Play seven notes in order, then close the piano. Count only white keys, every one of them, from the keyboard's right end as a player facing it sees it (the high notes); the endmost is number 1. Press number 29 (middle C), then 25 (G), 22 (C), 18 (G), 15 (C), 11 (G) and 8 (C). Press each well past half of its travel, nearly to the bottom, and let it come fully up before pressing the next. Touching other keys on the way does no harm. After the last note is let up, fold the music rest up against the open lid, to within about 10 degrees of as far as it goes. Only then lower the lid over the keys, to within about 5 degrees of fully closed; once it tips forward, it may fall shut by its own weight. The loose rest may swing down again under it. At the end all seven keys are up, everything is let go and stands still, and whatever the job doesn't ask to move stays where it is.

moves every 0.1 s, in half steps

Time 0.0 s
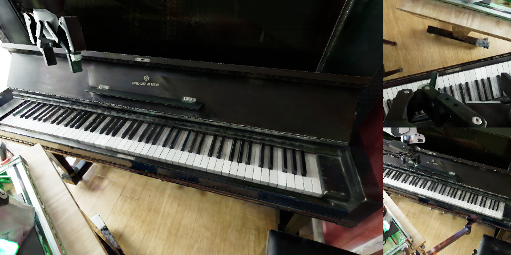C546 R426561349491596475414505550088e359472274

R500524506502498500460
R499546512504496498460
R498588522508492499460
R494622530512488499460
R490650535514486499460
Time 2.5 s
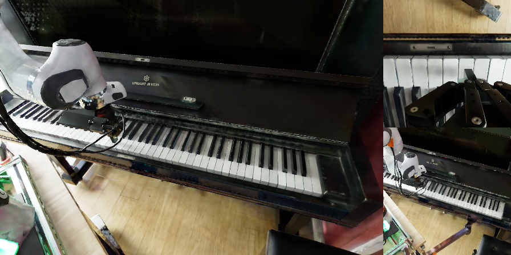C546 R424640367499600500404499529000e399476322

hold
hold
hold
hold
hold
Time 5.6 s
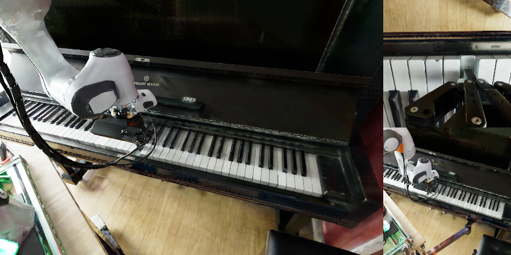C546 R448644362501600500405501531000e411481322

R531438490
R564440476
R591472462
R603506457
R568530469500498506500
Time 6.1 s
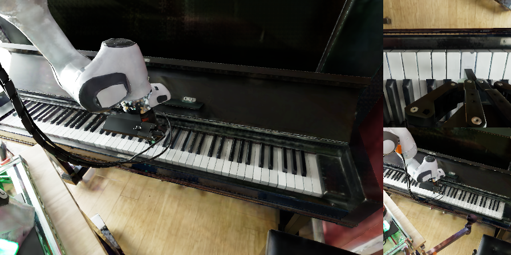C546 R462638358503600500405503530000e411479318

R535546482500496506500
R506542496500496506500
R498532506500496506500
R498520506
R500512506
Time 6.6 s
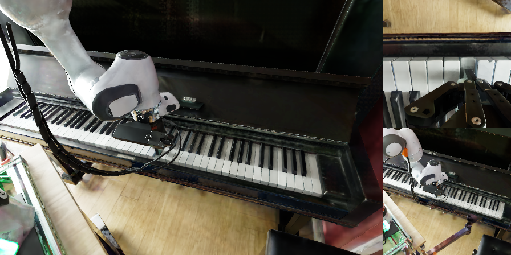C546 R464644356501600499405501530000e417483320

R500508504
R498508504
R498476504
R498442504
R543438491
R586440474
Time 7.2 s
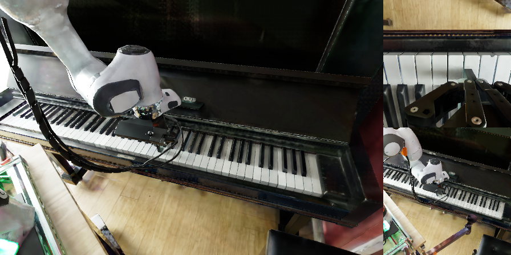C546 R468640356502600499405502530000e416482319

R619472458
R636506449
R595534464502498506500
R549552485502498506500
R512550503501498508500
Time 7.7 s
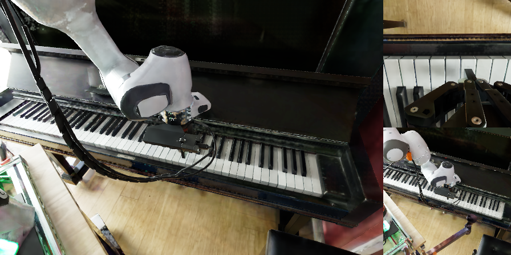C546 R487641348502600499405503530000e423485316

R497536512504496506500
R497520514504496504500
R497510512
R497508512
R499508510
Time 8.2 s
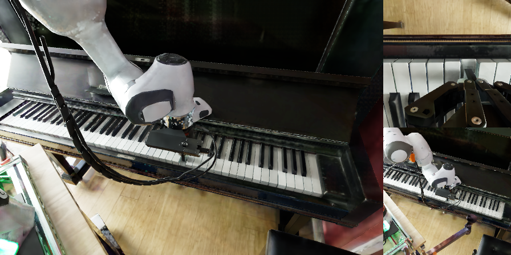C546 R487644349501600498405501530000e426488317

R499474510
R499442510
R532438500
R563440486
R586474472
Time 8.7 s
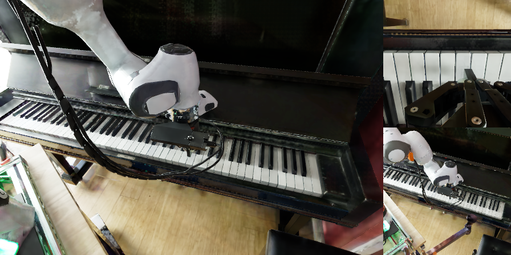C546 R493638349503600499404503529000e425486315

R599508465504498506500
R568522475504498506500
R537526490503498508500
R508520505503498508500
R495508512503498508500
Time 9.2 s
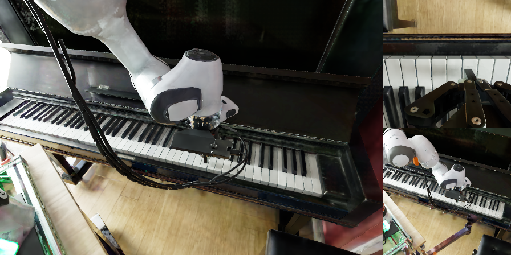C546 R505640343503600498405503530000e430490314

R491500511503498508500
R491496511504498506500
R493496510504498506500
R494498506
R496498502
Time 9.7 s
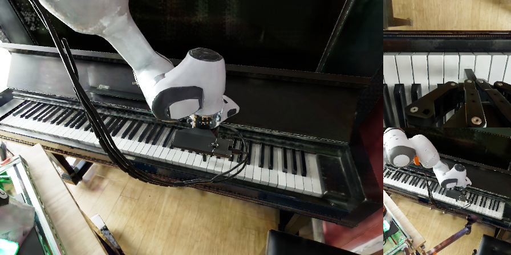C546 R504640345500600500404500529000e430491314

hold
hold
hold
R500514496
R498528496
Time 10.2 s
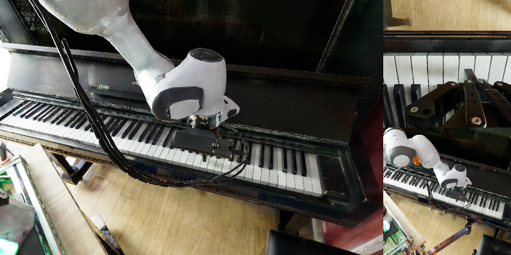C546 R504640345499600500404499529000e431491314

R498530498
R500528500
R506522502
R508518505
R508516505
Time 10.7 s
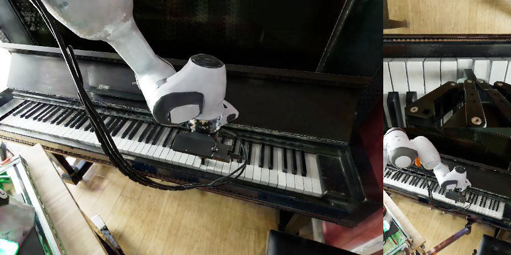C546 R503643344498600499404498529000e432492314

R508516505
R508482505
R508446505
R551444489
R590448474
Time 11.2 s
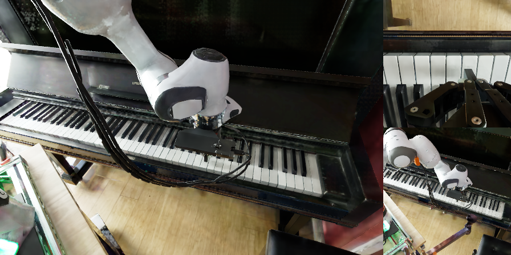C546 R507639344499600500404499529000e432492313

R625482458
R646518452
R608550467
R567568487
R530564502
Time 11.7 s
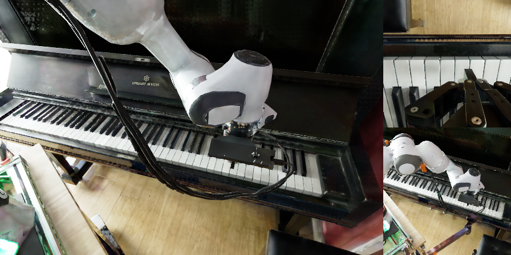C546 R525640336499600501404499529000e439498310

R513546511
R511526511
R511516509
R508514507
R506516506
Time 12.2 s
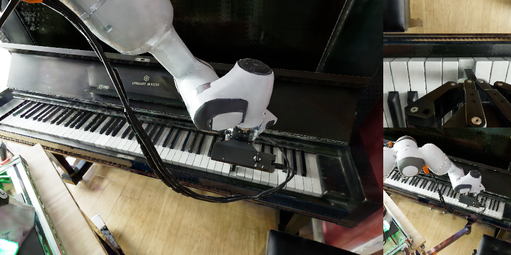C546 R526643337498600501404498529000e441501311

R504484504
R504450504
R536448494
R565452482
R592484470
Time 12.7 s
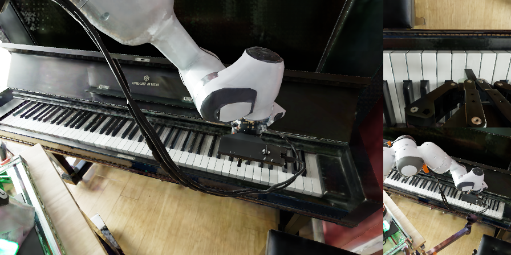C546 R531636337499600501404499529000e441501310

R609522461
R584552472
R555570486
R528562498
R516544505
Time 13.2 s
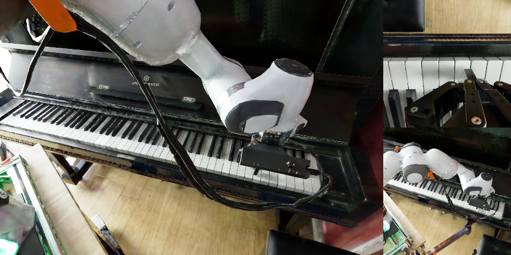C546 R542642332498600501404498529000e447509308

R514526505
R512516505
R510516505
R508518503
R506486502
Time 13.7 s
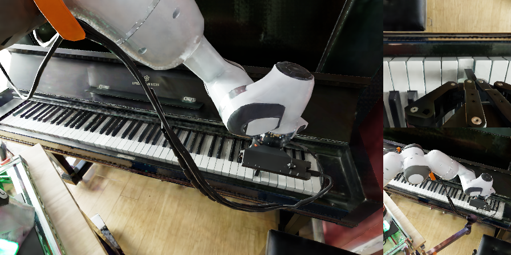C546 R543643332499600501404498529000e448510308

R504452502
R479434519508500499500
R452422535516500501500
R408420558534498504500
R373420571546496507500
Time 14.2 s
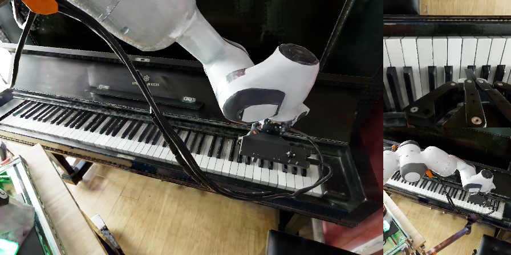C546 R539633341497599514404493528000e444504306

R342430583556494506500
R328440588560494504500
R317458592560492502500
R315472590560490500500
R330488585552490500500
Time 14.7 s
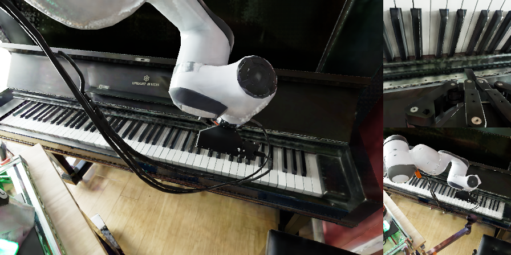C546 R510621365489581557404477515000e435491294

R344498580546490497500
R375506570534492496500
R399510563526492496500
R430510549512496497500
R453508537
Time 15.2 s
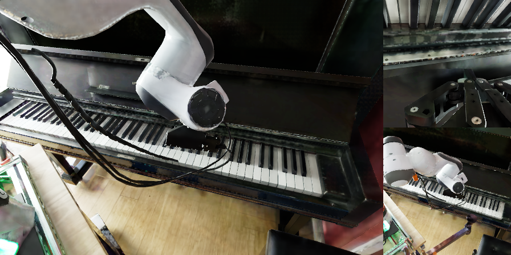C546 R490618380485565575403475503000e434490289

R473494518
R486478505494502498500
R496466500492504497500
R500456498492504497500
R501456508490504499500
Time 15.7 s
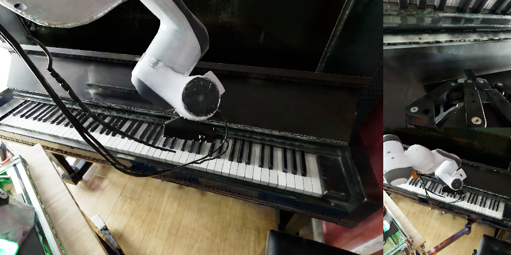C546 R488613386486563576403477502000e432488290

R503460518490504501500
R504468526492504503500
R506476532492504503500
R503488520492504503500
R502498506492504503500
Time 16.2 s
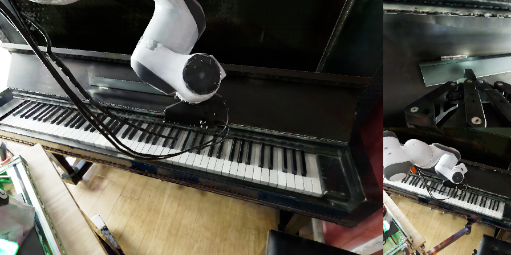C546 R489607393486563576403477502000e429486293

R500504494490504503500
R501506488490504503500
R501508488490504503500
R499508488490502503500
R499508488490502501500
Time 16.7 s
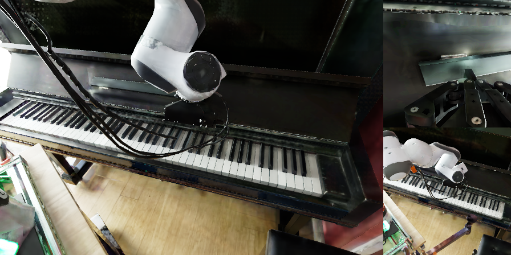C546 R490607393486564575403475503000e429486293

R499506490492500499500
R499504492
R498504494
R498506494
R496506496
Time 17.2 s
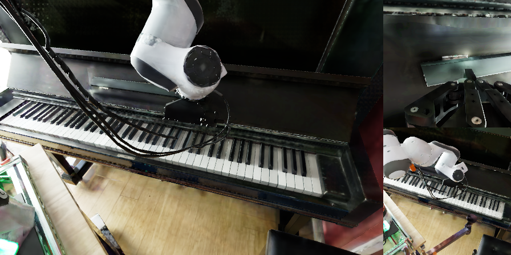C546 R490607392486566574403476504000e428485294

R496506496
R496504498
hold
hold
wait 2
R498474504499508508500
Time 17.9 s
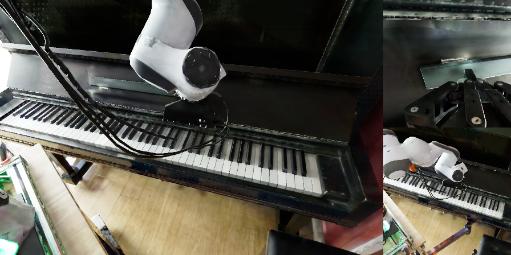C546 R489608391486567573403475504000e428485294

R495448508497516518500
R493418508491544547540
R491400507485560569540
R490414503488554561540
R493422510485560567540
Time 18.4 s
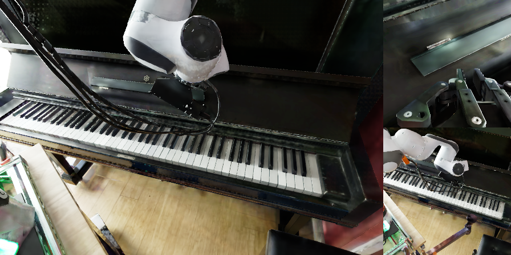C546 R490597392487568573416453529021e420480297

R493446508488550555540
R497446516487560567531
R497456516490550557521
R504456526489560567512
R506466524492548556500
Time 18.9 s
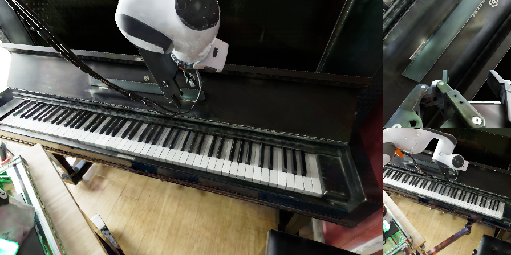C546 R490588395488570570459432561061e413476301

R510466533489558567500
R508474529492546556500
R512486537492552562500
R513498545490558565500
R517518551494544552500
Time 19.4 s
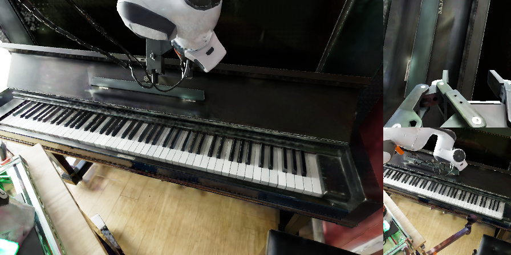C546 R490585399488571569503431572061e412476303

R522538558498528536500
R526548556501514520500
R529552552503508514500
R525542540505504510500
R524530530505502508500
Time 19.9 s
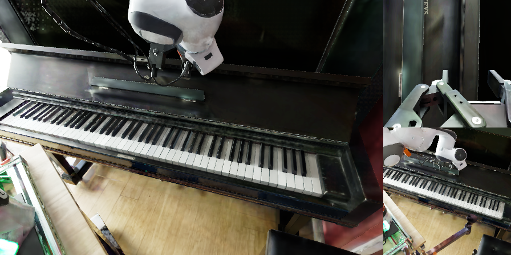C546 R491590407486571569520434573061e419480305

R521518519504502506460
R519512515504502504460
R515508513504502504460
R513508513504502504460
R511510511502502504462
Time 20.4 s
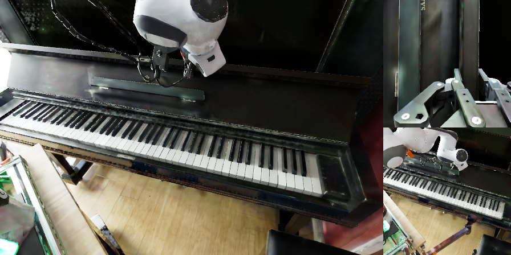C546 R493591408486570570521433572026e422481305

R507508509502502504472
R506506506502502502477
R506506506502502502477
R506506506502502502477
R506506506
R506506506
R506506506
R506506506
R504500498512502499490
R501492488522502496490
R496482472539502491490
R491472453547500487490
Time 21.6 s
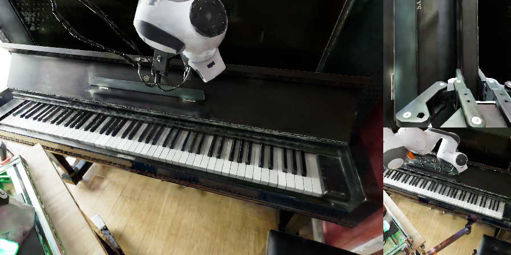C546 R493591408487563576521427564024e423482303

R481462423557498482490
R473454396564498478475
R465456371566500476474
R460462355564504474473
R460476355556506476473
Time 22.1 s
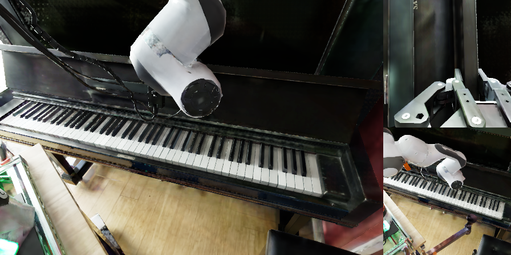C546 R489584396489529595512405530027e423481292

R461490361548508479490
R468502380535510482490
R475510402525510486474
R479512420513510489536
R483508431501510492536
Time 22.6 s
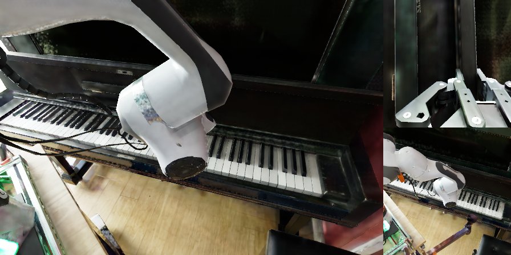C546 R485583380491510599506401510028e423481284

R481502427487506489537
R473488422477502484529
R470452438461490451460
R469418454449478420460
R476404500439460400460
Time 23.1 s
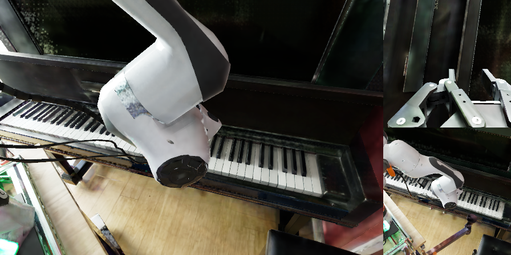C546 R486579370491525596485404524039e413476289

R481404539431448391460
R496436592429434393466
R513464625431424397475
R527508638440420416485
R539538635450422436495
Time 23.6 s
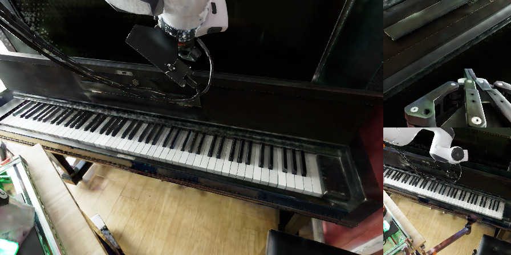C546 R486570388484574565420451536000e397471304

R540540595472444464500
R541568573481456485500
R540594553476462496500
R528602528472470502500
R515596515472478506500
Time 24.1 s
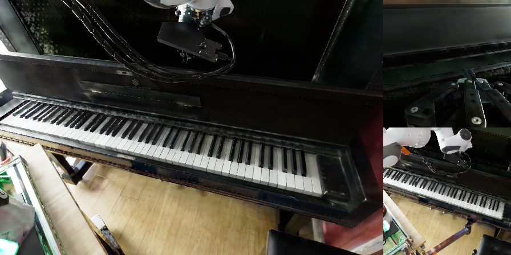C546 R491584400479589541407468521000e418479302

R499566484475488508500
R487534455479492511500
R480502435485496507500
R477484424490496503500
R472476416494496502500
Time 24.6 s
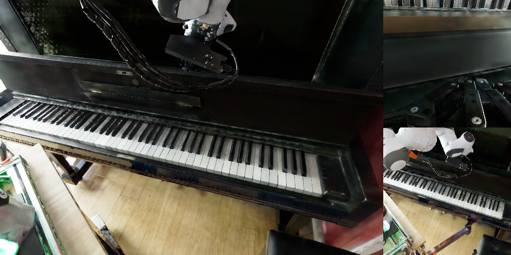C546 R491593396474591533408466521000e425483303

R462476407496494500500
R453478401496494500500
R443482390496494502500
R442484388496494502500
R441484392496494502500
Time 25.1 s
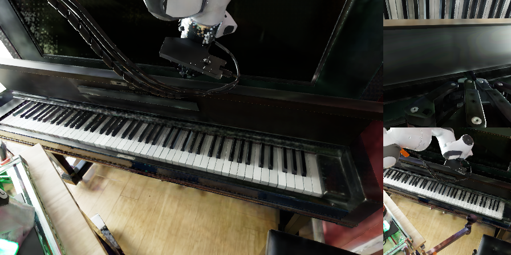C546 R490590384474591532408467522000e417478301

R446484410
R451482428
R457484453500496500540
R464486467502496500540
R467490478502496500540
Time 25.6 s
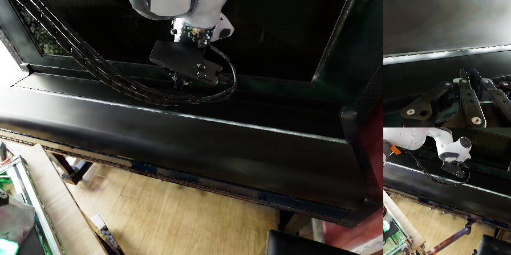C546 R486589374475592529408467523016e410474301

R469492482504494502540
R471492484504494502540
R473492484504496502540
R479492485502496500540
R485492489502496498540
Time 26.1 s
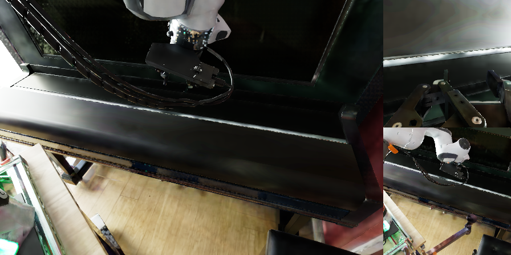C546 R484588372473591530408466521062e407473301

R490494495500498498531
R496496500500498500521
R500500504500500500512
R502502506
R502502504
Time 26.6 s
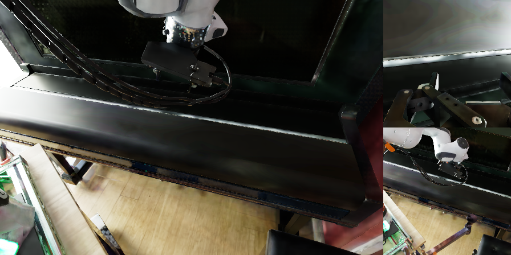C546 R482587371474592530408467520088e404473302

R504502504
R504502504
R504502504
R504502504
R504502504
R504502504
R504502504
R504502504
R506500504
R506500504
R506498504
R506498502
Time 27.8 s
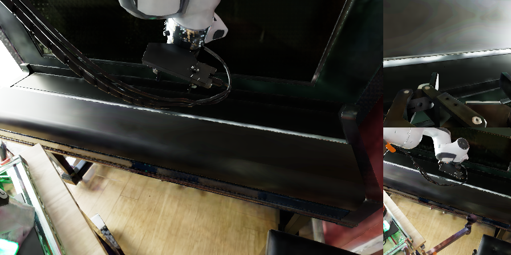C546 R482588372473591530408466520088e405473301

R504498502
hold
hold
hold
hold
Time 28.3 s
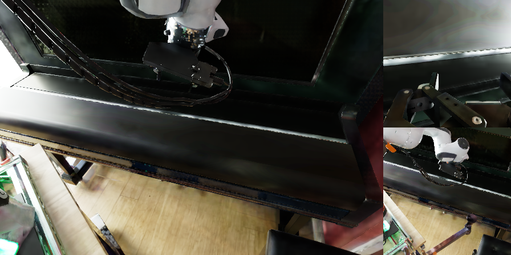C546 R483587372473591531408467520088e405473301

hold
hold
hold
hold
hold
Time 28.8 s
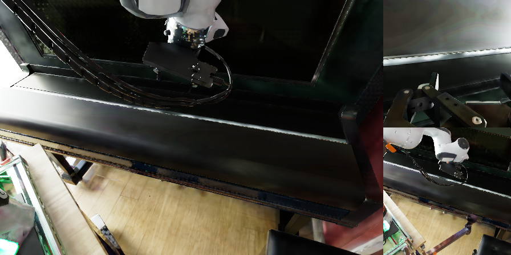C546 R483587372473591531408467520088e405473301

hold
hold
hold
hold
hold
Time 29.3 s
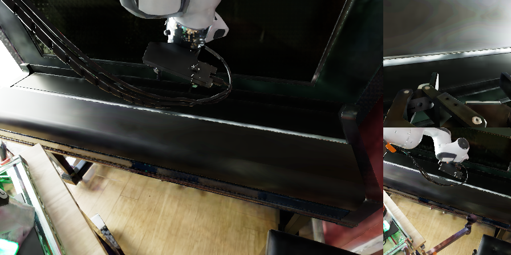C546 R483587372473591531408467520088e405473301

done
